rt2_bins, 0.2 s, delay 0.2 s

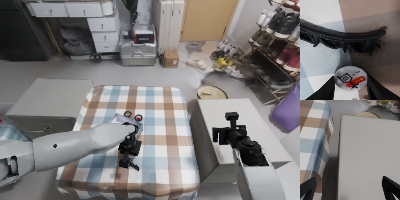R 537 -294 186, 81 -8 -58, 1 -99 15, 89. L 484 147 14, -1 -1 -100, 19 98 -1, 43. Base. Camera 157 57 783, 68 0 -73, 1 -100 2

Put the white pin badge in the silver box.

0 128 128 128 128 128 128 2 142 132 161 128 128 128 255 128 128 128
